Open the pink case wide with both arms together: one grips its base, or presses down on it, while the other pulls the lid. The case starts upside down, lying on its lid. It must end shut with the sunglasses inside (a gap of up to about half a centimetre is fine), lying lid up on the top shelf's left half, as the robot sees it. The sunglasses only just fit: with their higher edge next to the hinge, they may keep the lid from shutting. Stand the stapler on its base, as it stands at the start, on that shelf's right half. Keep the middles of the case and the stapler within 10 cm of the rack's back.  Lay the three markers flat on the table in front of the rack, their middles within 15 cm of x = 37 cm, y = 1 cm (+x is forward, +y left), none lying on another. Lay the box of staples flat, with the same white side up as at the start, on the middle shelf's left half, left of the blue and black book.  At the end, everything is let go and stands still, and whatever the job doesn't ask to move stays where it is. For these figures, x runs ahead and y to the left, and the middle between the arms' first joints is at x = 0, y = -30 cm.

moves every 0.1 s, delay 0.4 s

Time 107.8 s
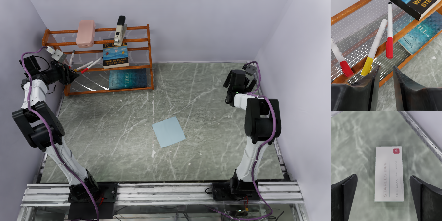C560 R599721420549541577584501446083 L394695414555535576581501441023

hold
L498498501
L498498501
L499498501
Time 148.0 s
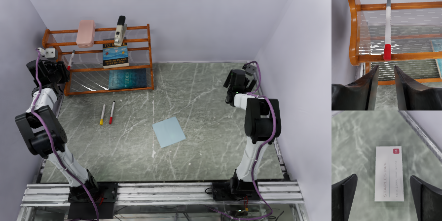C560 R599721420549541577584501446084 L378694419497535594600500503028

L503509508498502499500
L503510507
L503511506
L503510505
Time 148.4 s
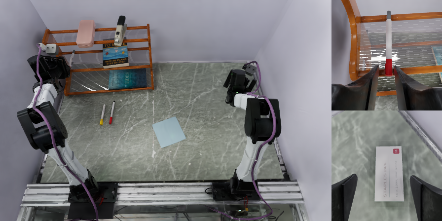C560 R599721420549541577584501446084 L377694425498533594600501501028

L502508503
L501504502
L501502501
L501502501
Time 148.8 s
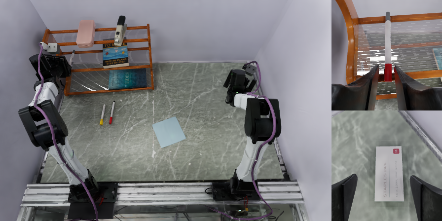C560 R599721420549541577584501446084 L378696427499534594600500500028

L501503500500501500493
L501503500500501500493
L501503500500501500486
L501502500500501500487
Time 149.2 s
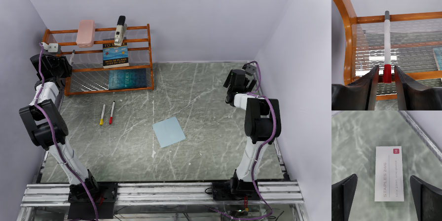C560 R599721420549541577584501446084 L378697427500535594600500500028

L501502500500501500488
L501501500500501500492
L501501500500501500495
L501501500500501500495
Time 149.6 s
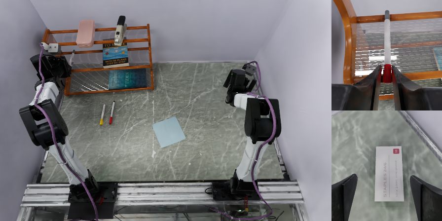C560 R599721420549541577584501446084 L378697427500535594600500500013

L501499500
L501497500
L500497500
L500497500
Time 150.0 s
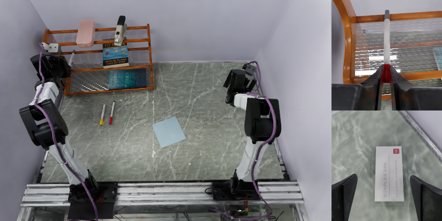C560 R599721420549541577584501446084 L378697427500535594600500500012

L500497500
L499497500
L499497500
L500497500
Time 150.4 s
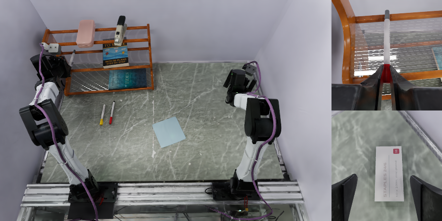C560 R599721420549541577584501446084 L378697427501535594600500499012

L499497500
hold
hold
hold
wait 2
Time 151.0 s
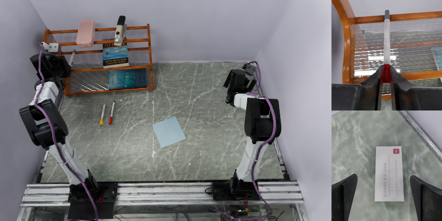C560 R599721420549541577584501446084 L378697427501535594600500499012

L500488492
L501477484
L503477470
L507478457
L507482447
L504489445
L503493448
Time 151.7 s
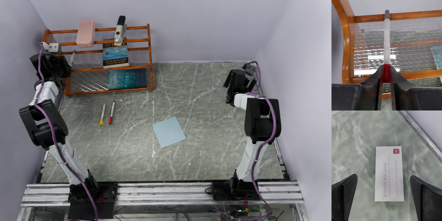C560 R599721420549541577584501446084 L379696426501536593600500499012

L504495450
L503493463503500501490
L503491463504500502490
L503491461504501502490
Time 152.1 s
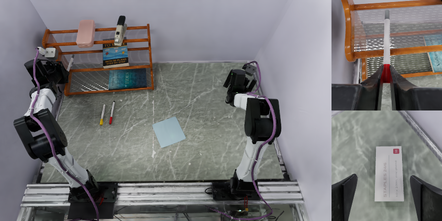C560 R599721420549541577584501446084 L382692410502538593600499499012

L505496452
L503494461
L506498462
L510506461501500501490
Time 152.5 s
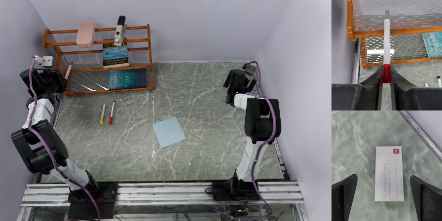C560 R599721420549541577584501446084 L383692399502537593600499499012

L513516453
L509511464
L511517476500498500490
L516529485499497500490
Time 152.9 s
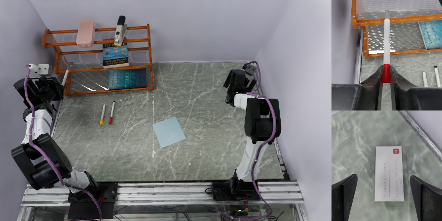C560 R599721420549541577584501446084 L384689389501535594600500499012

L521545486498496499490
L516536489499495499490
L513528494501494501490
L510524497503492502490
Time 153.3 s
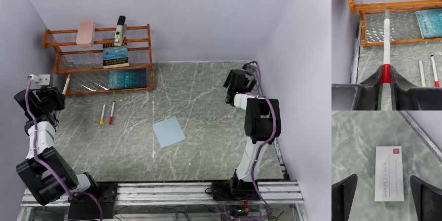C560 R599721420549541577584501446084 L387694378500535593600500500012

L514531497503492501490
L511527496502492500490
R501504499 L508528497503491500490
R503508498 L508530498503490501490
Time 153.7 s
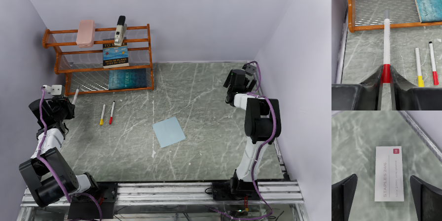C560 R599721420549541577584501446084 L394707375500540592600499501012

R503511497 L511534497502491500490
R504517496500499500500 L511535496501491500490
R504523496 L506528497503490500490
R503521497 L501515498505491501490
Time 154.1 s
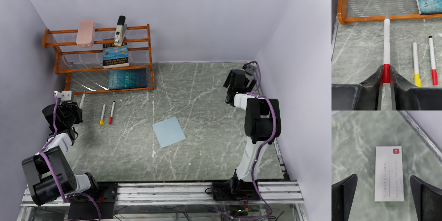C560 R599721420549541577584501446084 L399716374497540591600500504012

R503525498 L499514498505492501490
R502528498 L497512499505493501490
R501528498 L498513498505494500490
R501528498 L499515496503495500490
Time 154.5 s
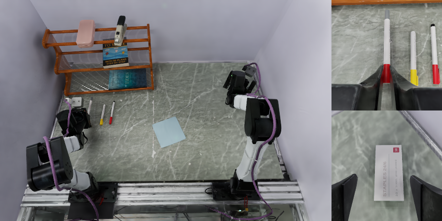C560 R599723420549540578584502446084 L405729373494544589600500507012

R501525498 L498510496504495500490
R501521499 L497506498505496500490
R501521498 L498506497504496500490
R501521497 L498507496503496500490
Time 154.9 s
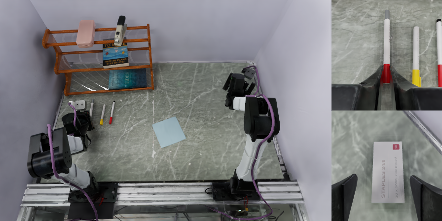C560 R600727420549540578584502446084 L405733373492543590600500509012

R501520497 L499506494502496499490
R501518497 L499505493501497499490
R501516496 L500505491500497499490
R501514496 L500504491500497499490
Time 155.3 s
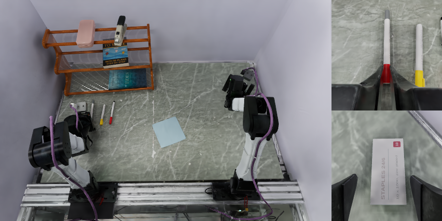C560 R600730420549539578584503446084 L404736374491541591600501510012

R501515496497498500500 L500504491500497499490
R501513496497499500493 L500504491500497499517
R501509498498499500493 L500504493500497499517
R501503499499499500486 L499503496500497499516
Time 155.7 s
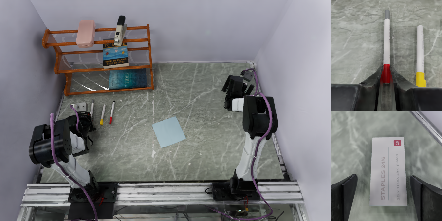C560 R600731420548539578584503446084 L404736375490540591599501510012

R500499501501500500486
R500498501501500500486
R500499500501500500486
R500499500500500500486
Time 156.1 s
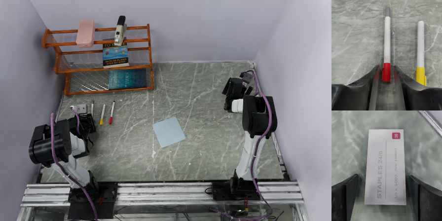C560 R600735419548541578585501447076 L404737372489540591599501512027

R500500500500500500486
R499499500500500500486
R499499500500500500493
R499499500500500500493
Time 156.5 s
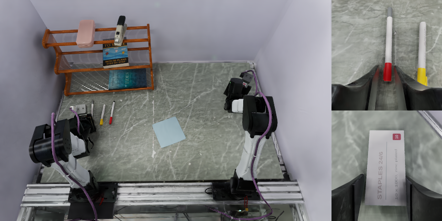C560 R600734419547541578585502447057 L404737373487540591599500514028

R500497500500500500493 L501498499
R500495500 L501494500
R500495500 L501495500
R500496500 L500494500
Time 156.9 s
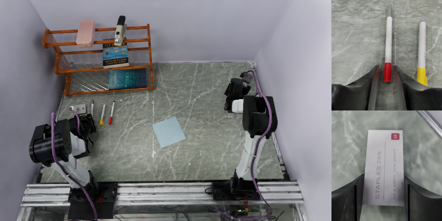C560 R600735419547541578585502447055 L404737373487540591599500513028

R500496500 L500497499
R500496500
R499496500
R500496500
R500496500
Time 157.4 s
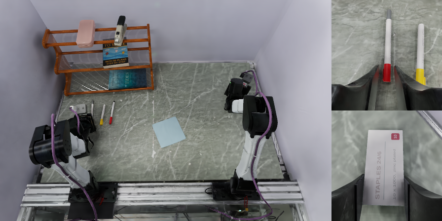C560 R600735419547541578585502447055 L404736373488539591599500513028

R500496500
R500496500
R500496500
R501496500
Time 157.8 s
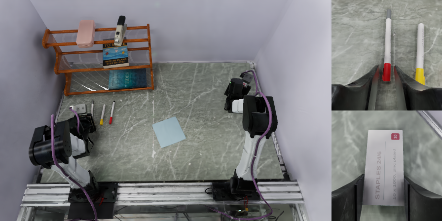C560 R600735419547541578585502447055 L404736372488539591599500513028

R500496501
R500496501 L499499501
R500496502 L500499501
R501496502 L500499501
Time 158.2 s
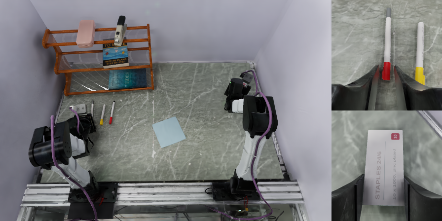C560 R600735419547542578585501447055 L404736372488540591599500513028

R501478502502500500460 L502481501500502500500
R500460502 L503464500501503500500
R498437502 L514454495502511499507
R497417505505498500490 L526457491502519498507
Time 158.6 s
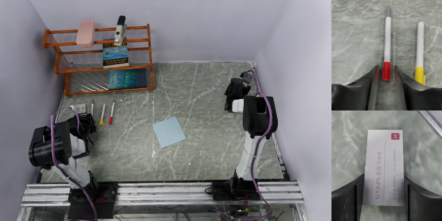C560 R600735418547542577585501447055 L404736372488540591599500513028

R485417504507491499490 L537478484498525497511
R473427500508483500490 L540492479495528497507
R461452493506476499490 L542494478495529498510
R452476487503472499490 L543492477497530498506
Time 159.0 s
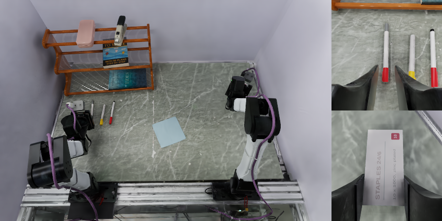C560 R600727415547547575585498448055 L407720372493532594600500507034

R446494483501469499490 L544488478499531498510
R444497484501468499490 L543486478500532498507
R445490486504468500490 L543484479500532498511
R445481489507468500490 L543480479501532498507
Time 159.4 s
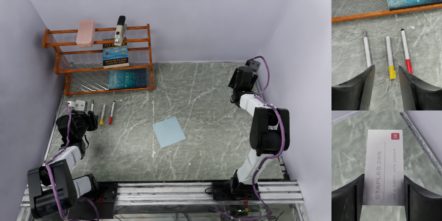C560 R595708413537542583591501459055 L416715367513533594599499487044

R445477489509468500490 L543478479502531497511
R445478489508468500490 L544478477502532497507
R444481487507467500490 L545479476501532497510
R444483486507467500490 L545478476501532497506
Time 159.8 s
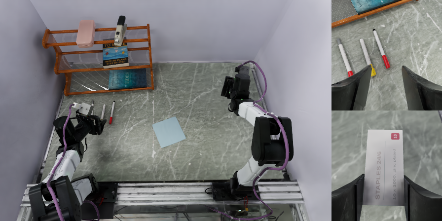C560 R580710404512548587599501486055 L427710361538531587592498461055

R444484484506467501490 L546478475502533497510
R444485482506467501490 L545478474502532497507
R444485481506467501490 L543478473502532496514
R443486480506467501490 L542478473502531496510
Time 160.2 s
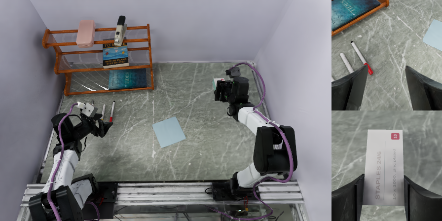C560 R566707398487546588599502513055 L438703356559527576579498439067

R443487478506466501490 L541482477501528496507
R443488478505466501490 L542486481500525496500
R444487477505466502490 L539493490499518497500
R444484478506466502490 L536497498499511497500
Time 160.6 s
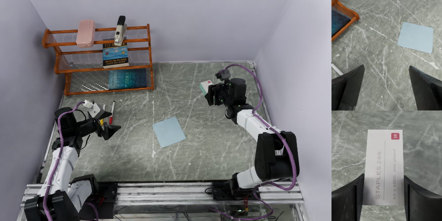C560 R551704391460545580590502543055 L451695350580523555556501417083

R444479480507466503490 L523497503500505497500
R444475482508466504490 L511498506
R443474483508466504490 L501502506
R443478482507466504490 L499506504497499500500
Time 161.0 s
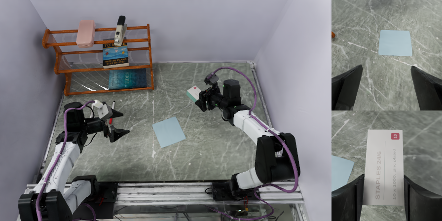C560 R537705381439547564574504567055 L463693345591521536537501407083

R443484480504466504490 L499507502496499500500
R444489478503466503490 L499508501496500500500
R446491476502466503490 L499506501497500500500
R446490475502465504490 L500504500
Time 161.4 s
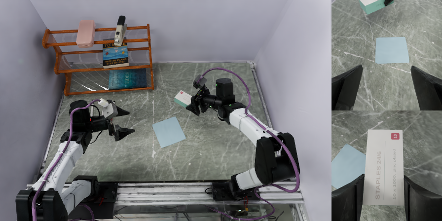C560 R526701375425545549555502583055 L466690346592519535535503407083

R446489474501465504490 L500502500
R447490473501465504490 L500501499
R448492471500466504490
R449493469499466504490
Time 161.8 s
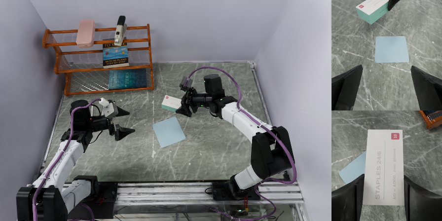C560 R512698369414545526530501596055 L466692346592520535536501407083

R454494470498468505490
R459495472497471505490
R469496475497476505490
R476497479496481505490
